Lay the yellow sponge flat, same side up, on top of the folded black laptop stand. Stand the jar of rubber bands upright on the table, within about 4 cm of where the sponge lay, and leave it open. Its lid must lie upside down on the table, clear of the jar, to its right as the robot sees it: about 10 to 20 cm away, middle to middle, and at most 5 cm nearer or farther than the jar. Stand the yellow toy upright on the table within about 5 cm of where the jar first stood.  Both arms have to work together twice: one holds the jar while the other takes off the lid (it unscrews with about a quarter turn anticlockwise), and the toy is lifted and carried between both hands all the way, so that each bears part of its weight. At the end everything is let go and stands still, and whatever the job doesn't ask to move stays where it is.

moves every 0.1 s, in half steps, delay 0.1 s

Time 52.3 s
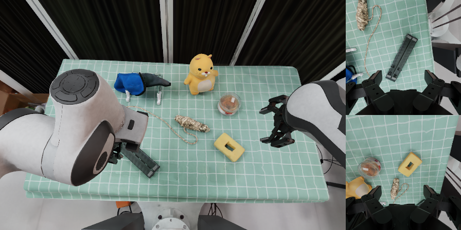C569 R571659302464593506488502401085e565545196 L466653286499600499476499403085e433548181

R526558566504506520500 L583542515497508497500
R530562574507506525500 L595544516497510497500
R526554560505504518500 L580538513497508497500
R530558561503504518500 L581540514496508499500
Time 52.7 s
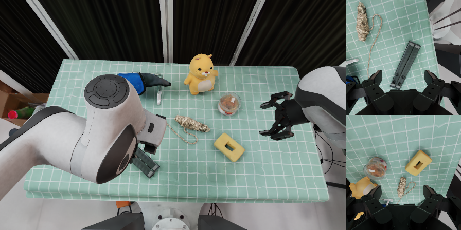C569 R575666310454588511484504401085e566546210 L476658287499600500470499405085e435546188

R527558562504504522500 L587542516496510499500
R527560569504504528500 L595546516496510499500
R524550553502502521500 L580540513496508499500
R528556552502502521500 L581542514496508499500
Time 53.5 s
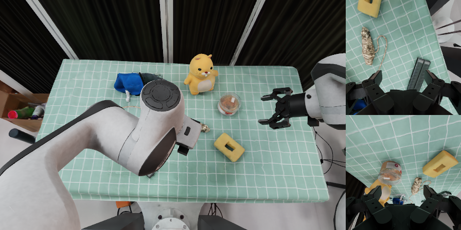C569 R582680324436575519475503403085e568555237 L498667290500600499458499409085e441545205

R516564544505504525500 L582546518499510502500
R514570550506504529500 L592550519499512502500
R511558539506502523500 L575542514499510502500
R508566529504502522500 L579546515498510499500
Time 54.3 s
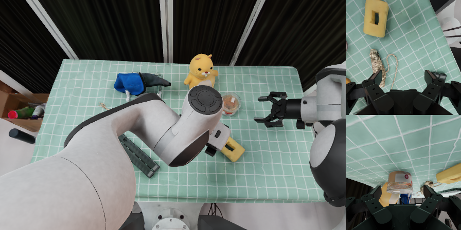C569 R584698331423559525469500405085e576571256 L518677293500600500447500415085e449549223

R493546517507504519500 L585548517498510501500
R487542517507504519500 L595552518499512502500
R490532514506502516500 L579546515500508500500
R486526512505500512500 L583550515498510499500
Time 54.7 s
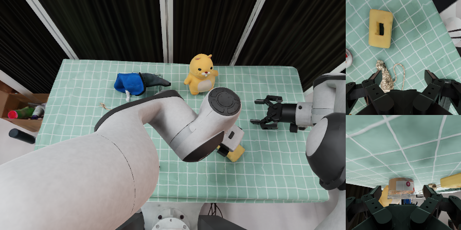C569 R582704332420553528467499406085e579577260 L529681294500600500442500419085e454553231

R485518514504500507500 L585550517498510499500
R481514515505500506500 L589550518500512500500
R483510514 L576544517499508502500
R484510512 L569544514499506502500
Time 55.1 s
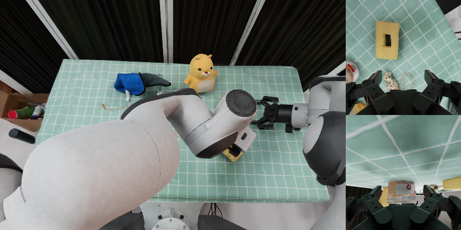C569 R580706333419551528467499405085e580579262 L539686295501600500437501422085e459558238

R484510512 L558540515499506502500
R484512510 L547536516501506502500
R486512511 L541532516
R489512509 L533528514501504504500
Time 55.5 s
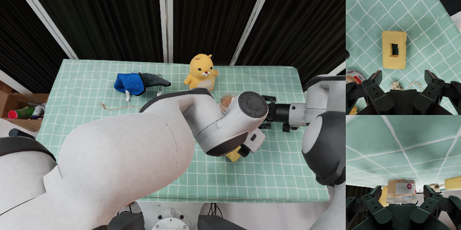C569 R578706334418550528467499405085e580579262 L546689296502600500434501425085e463562242

R491514510 L528524511
R493512508 L524524509
R496514507 L522522509
R496514505 L522522509500502506500
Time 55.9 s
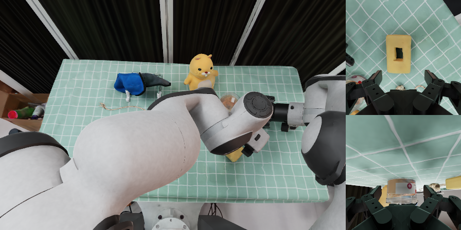C569 R577706334418549528468499405085e580580262 L550691297502600500433502426085e465565244

R498514506 L520522508500502506500
R498514506 L517520507500502506500
R498512506 L510518507
R499510504 L504516507500500506500
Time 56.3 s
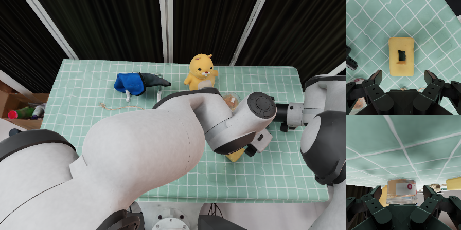C569 R577707334418549528467500406085e580580262 L553692297502600500432502427085e466566245

R499506504 L502514507500498506500
L500514506500498506500
L503512503
L504508501
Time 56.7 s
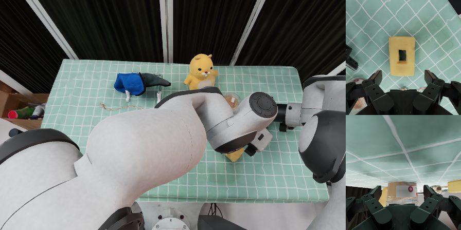C569 R577708335418550528467500406085e579581263 L552693298500600500432500427085e467567246

L504504501
hold
hold
hold
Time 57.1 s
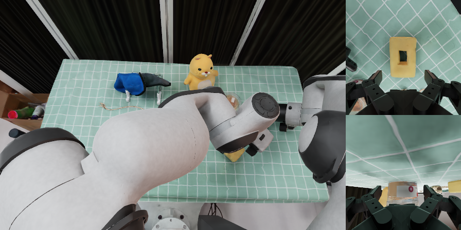C569 R577708335418550529467500406085e579581263 L553694298500600500432500426085e468568247

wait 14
R489498503 L507512490
R474500509 L516524482
R462500514 L521538477
R454500515 L528550477
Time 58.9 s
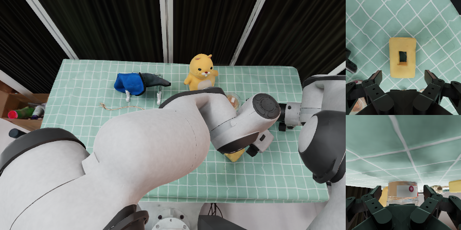C569 R575708336418549529467500406085e579581263 L554695296499600500432499426085e469569247

R454502513 L525556487
R457500512 L522558496
R464500508 L519558506
R471498506 L517556511
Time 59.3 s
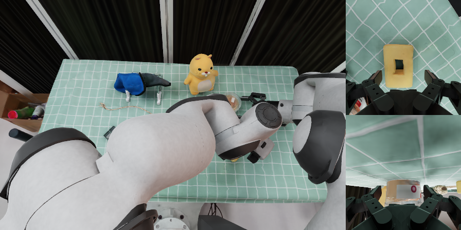C569 R568708339418549528468501405085e577581264 L555701293498600499432498427085e471571247

R480496502 L519544512
R483496501 L521540513
R483496501 L521534513
R483496501 L521534513
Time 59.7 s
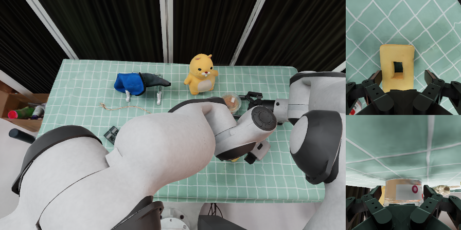C569 R566709340418549528468501405085e576581264 L554706293497600499432498426085e473573249

R483496501 L522532511
R481494501 L522526511
R480494502 L522520511
R480494502 L522516511
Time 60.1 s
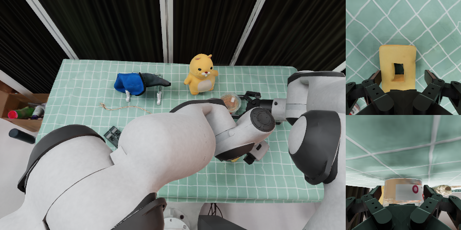C569 R564709340418549528468501405085e575581264 L554708293498600499432498426085e474574250

R483496501 L519516512
R487496500 L516514509
R492496500 L511512505
R494496498 L505506504
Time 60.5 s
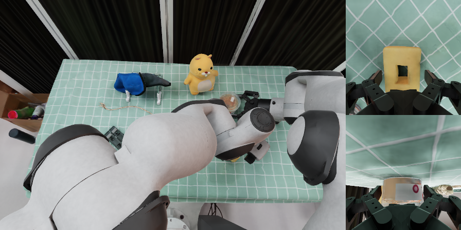C569 R563709341418549528468501405085e575581264 L557709294499600500432500426085e475576250

R494496498 L504502501
R494496498 L500498500
R494496498 L498496499
R494496498 L498496499
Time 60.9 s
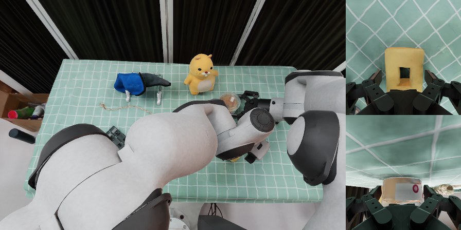C569 R563709341418550529467500406085e574580264 L557710295500600500432500426085e475577251

R496496499 L498496499
L498496499
L496496499
L496498499
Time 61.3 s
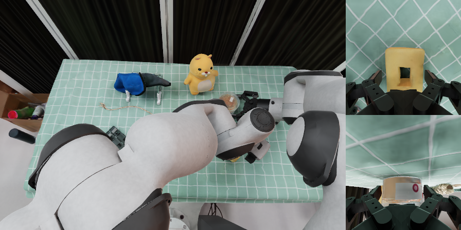C569 R562708341418550529467500406085e574580264 L557710295500600500432500426085e475577251

L496498499
L496498499
L496496499
L496498499
L496498499
L496498499
L496496499
L497496497
L497498497
L497498497
L497500497
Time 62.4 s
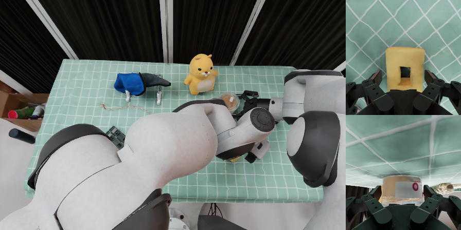C569 R562708341418550529467500406085e574580264 L557709295500600500432500426085e475576251

hold
hold
hold
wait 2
R500502500500500500475 L500500500500502500460
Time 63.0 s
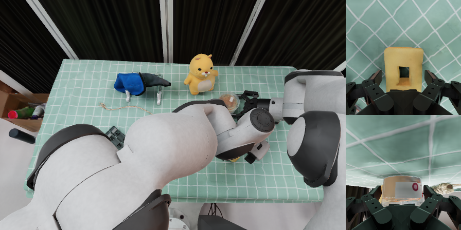C569 R562708341418550529467500406085e574580264 L557710294500600500432500426085e475576251

R500502500500500500475 L500500500500502500460
R500502500500500500477 L500500500500502500460
R500502500500500500478 L500500500500502500464
R500502500500500500478 L500500500500502500472
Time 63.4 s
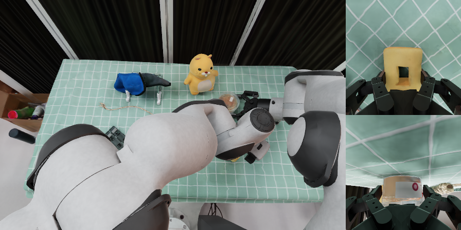C569 R562708341418550529467500406082e574580264 L557709294500600500432500426056e475576251

L500502500500502500480
L500502500500502500480
L500502500500502500480
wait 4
R500492500500498500490 L502476501
R499480498 L502450501
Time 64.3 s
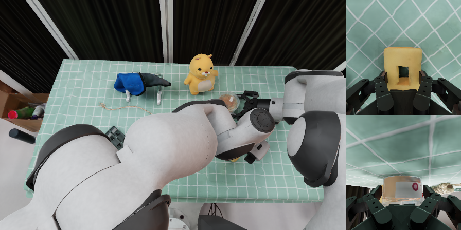C569 R562708341418550529467500406082e574579264 L557709295500600501432500427056e474575250

R499470496500494500490 L490422499498498499490
R500458494500494500490 L476404495
R498450491500492500490 L467400490
R499442483500490500490 L439420486496496501490
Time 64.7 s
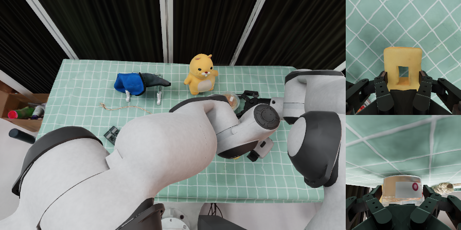C569 R562707341418550529467500406082e574579263 L557701296500600502432502427056e472572248

R498438472498488501490 L417444484494496500490
R496436463498488501490 L400462478494496500490
R497446468498490501490 L421478478494496500490
R496452459499490502490 L422486481494496498490
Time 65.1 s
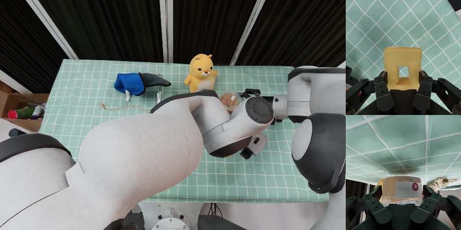C569 R563701339417550526471501404082e574576261 L544692296498600502432500426056e465563242

R494458450499488502490 L424490481495498496490
R493462441499488502490 L416492481495498494490
R493464452499490502490 L434492484497498495490
R494468450502490501490 L429492485497496495490
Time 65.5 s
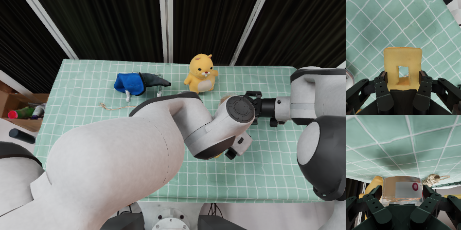C569 R562699333417550523473499404082e573573258 L532692295498600501432499426056e459559239

R495470446502488501490 L425490484497496495490
R496472438504486501490 L415490483497496495490
R497474449504488501490 L433490486499498496490
R497474447504488501490 L431490488500498494490
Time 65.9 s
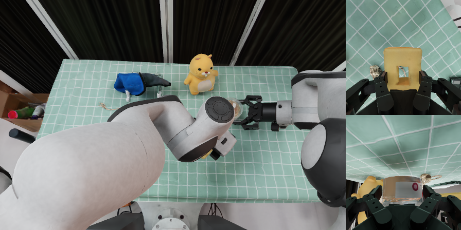C569 R562699327416551520476498403082e573570256 L520692294497600500433498426056e455555235

R498474445504488501490 L427490486500496494490
R497472441504488501490 L416492487500496494490
R498472451504490501490 L432492490
R497472449506490502490 L428492491
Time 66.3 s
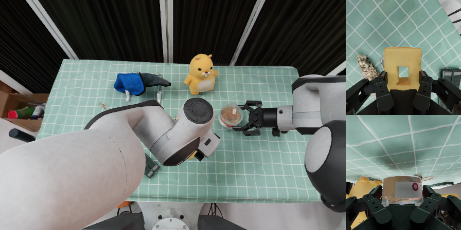C569 R561699321416551517479498402082e573569255 L509691294498600500433499425056e450552231

R497472447506488502490 L426492490
R497474441504488501490 L415492491
R498474451503490503490 L431492494
R497472449503490503490 L426492495
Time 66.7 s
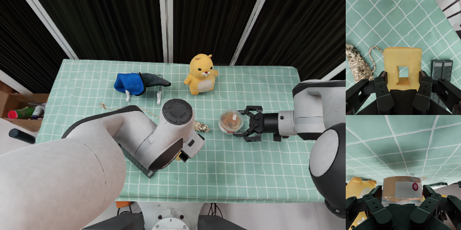C569 R561699315415551515481498402082e573567253 L498691293498600500433499425056e447550226

R497472447505488504490 L422492495
R497472441506488502490 L412494494501496496490
R498472451506490502490 L430494496
R498474449506490502490 L428494495
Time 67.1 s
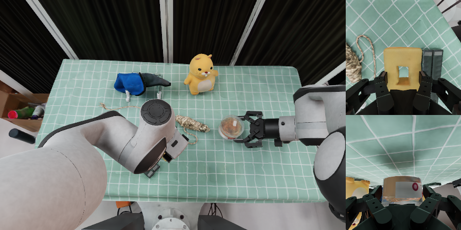C569 R561699309415551513484498401082e574566251 L486691292498600500434499425056e444548222

R499476448504488501490 L426494497
R498478443504486501490 L414494495
R497478453504488501490 L430494498
R498486458506490502490 L428498497501496496490
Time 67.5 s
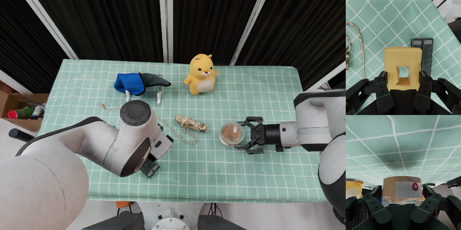C569 R560699303415551510487498401082e574564249 L474691292498600499434499425056e442547218

R498494458506490502490 L424502496501496496490
R499500454506490502490 L415506498501496496490
R501498463504490501490 L434506499501496496490
R502506471504492501490 L448522499503496497490
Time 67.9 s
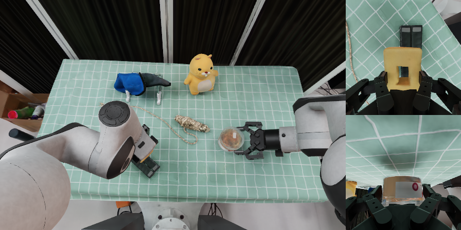C569 R560701298414550508490498401082e574564249 L462692291498600499434498425056e440546217

R504510480504492501490 L466536500
R505516483504494501490 L473546500
R505518485502494501490 L477550501
R505512489502494501490 L482542505
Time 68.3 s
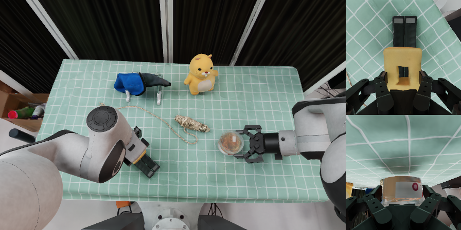C569 R560703295414550507490498400082e575565250 L458696290499600501435500424056e439547218

R506512495504494499490 L489538509
R504512499504496499490 L493536510
R506512502504496499490 L497534511
R505514504 L497532511
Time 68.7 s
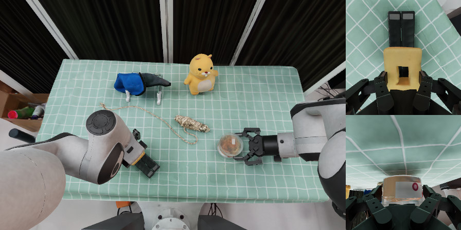C569 R559705294413550507491498400082e575566251 L457700289499600501434500425056e439548223

R507514506504496499490 L497532511
R508516509504496499490 L498524512
R507518512504498499490 L498518512498494499490
R507516512506498500490 L500514513500492500490
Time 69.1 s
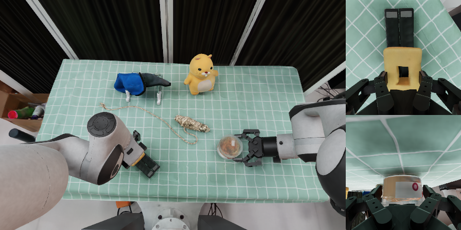C569 R559707293413550506492497400082e576567252 L456703289499600500433500426056e439549226

R505512512506498500490 L502510515501492498490
R507506512507498498490 L502508515501494498490
R507506512 L502508515501494498490
R505506512 L502508513
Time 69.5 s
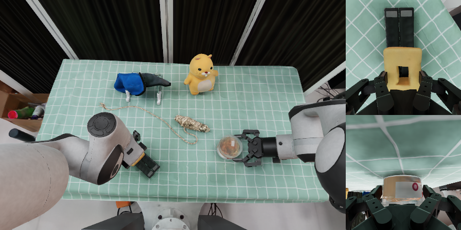C569 R560708293413549506492498400082e576568253 L456703290500600500434500425056e438549227

R505506512 L503508509
R504504507 L503506505
R503504505 L504502501
R502504501 L502500499
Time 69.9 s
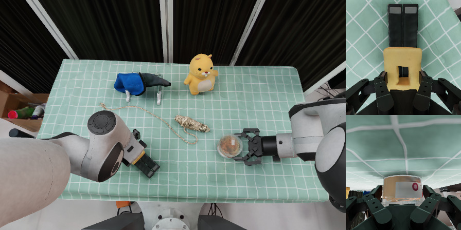C569 R560708294413550507492500400082e576568253 L456704291500600500436500423056e438550229

R502504501
R502504501
R502504501
R502504501
R502504501
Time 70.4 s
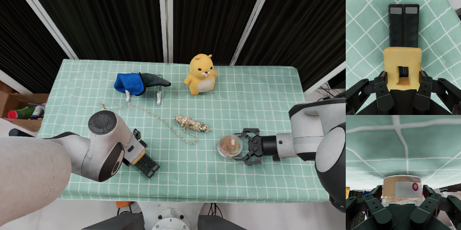C569 R560708294413550507492500400082e576568253 L457704291500600500435500424056e438550229

R502504501
R502504501
R502504501
R502504501
R502504501
R502504501
R502504501
R502504501
R502504501
R502504501
R502504501
R502504501
R502504501
R502504501
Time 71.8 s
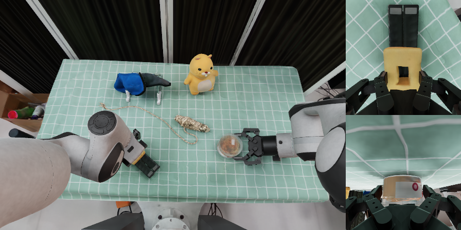C569 R560708294413550507492500400082e576568253 L456704291500600500435500424056e438550229

R502504501 L500500500500500500530
R502504499 L499500502500500500530
R502504499 L499500502500500500529
R502504499 L499500502500500500521
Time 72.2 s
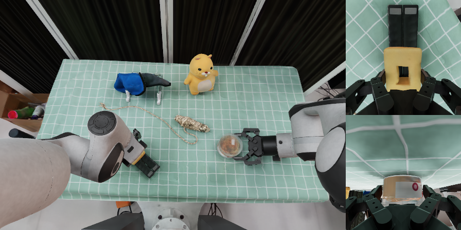C569 R560708294413550507492500400082e576568253 L456704291500600500435500424073e438550229

R502504499 L499500502500500500512
R502504501
R502504499
R502504499
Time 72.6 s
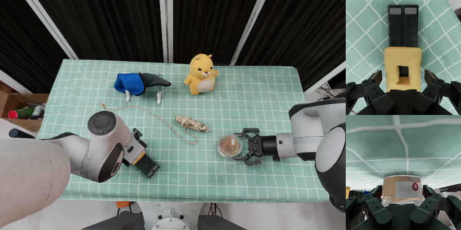C569 R560708295413550507492500400082e576568253 L456704291500600500436500424085e438549228

R502504501
R502504499
R502504501
R502504499
R502504501
R502504499 L500474500
R502504499 L500450500
R502504501 L512410502
R502504499 L523380501
R502504499 L549396504
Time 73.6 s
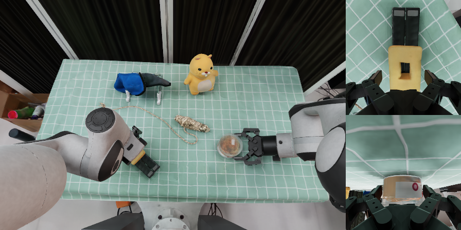C569 R560708295413550507492500400082e576568253 L457696292500600501437501422085e439548221

R502504501 L573422507498508499500
R502504499 L593456505496508499500
R502504499 L575484500494506500500
R502504499 L580500503492502500500
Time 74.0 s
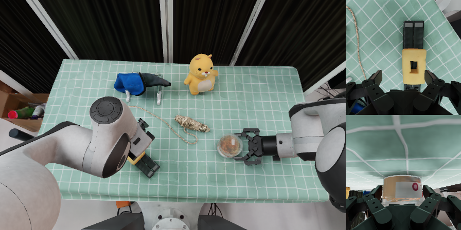C569 R560708295413550507492500400082e576568253 L467685294500600504434502425085e440546211

R502504501 L585508509492502500500
R502504499 L598512515492502500500
R502504499 L580514511492502500500
R502504499 L584516513491504502500
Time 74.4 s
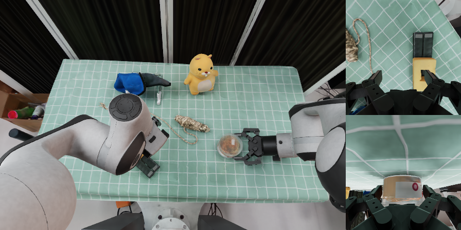C569 R560708295413550507492500400082e576568253 L478684296501600503433503426085e442546214

R502504501 L585516515493504502500
R502504499 L595516518493504502500
R502504499 L579514515493504502500
R502504499 L581516516493504502500
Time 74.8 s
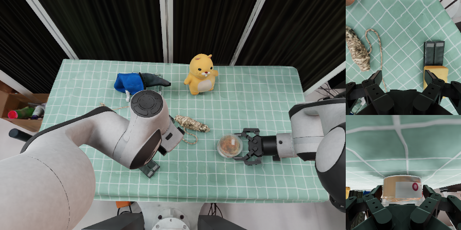C569 R560708295413550507492500400082e576568253 L490685298501600503432503427085e444548220

R502504499 L585516517493504502500
R502504499 L594516520493504504500
R502504499 L579516515493502504500
R502504499 L583516516493504504500
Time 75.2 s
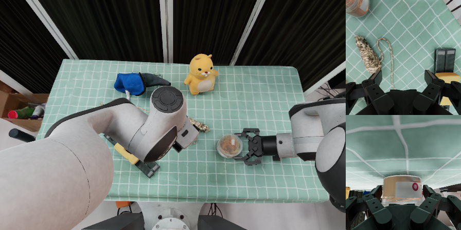C569 R560708295413550507492500400082e576568253 L501685301501600503431503428085e446550226

R502504499 L587518518493504504500
R502504499 L596518520494504505500
R502504501 L579518515495502503500
R502504499 L583518516494504505500
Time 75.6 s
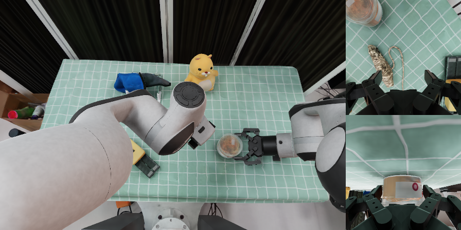C569 R560708295413550507492500400082e576568253 L513685303502600503429503429085e449552232

R502504499 L584520519494504505500
R502504499 L596518522494504505500
R502504499 L578518517494502505500
R502504499 L580524518494504505500
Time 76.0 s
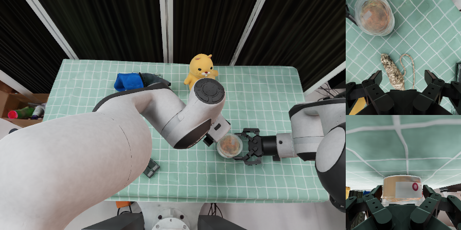C569 R560708295413550507492500400082e576568253 L524685305502600502428503430085e453556237

R502504501 L584528521494504505500
R502504501 L593530524496504505500
R502504499 L578528519496504505500
R502504499 L566550516496502505500
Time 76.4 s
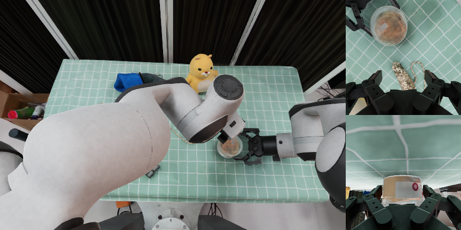C569 R560708295413550507492500400082e576568253 L536686307503600502427503432085e458561243

R502504499 L551566511496502507500
R502504499 L538572511496502507500
R502504499 L532572503498500508500
R502504499 L530564498
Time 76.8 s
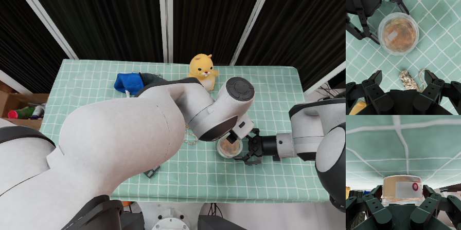C569 R560708295413550507492500400082e576568253 L541693307502600500426501432085e462566248

R502504499 L526548497
R502504499 L526536495
R502504499 L526526495
R502504499 L525522495
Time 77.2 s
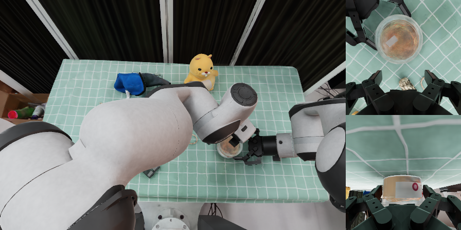C569 R560708295413550507492500400082e576568253 L544698305500600499427500432085e465568250

R502504499 L521520500
R502504499 L519520499
R502504499 L520522498
R502504499 L522522496
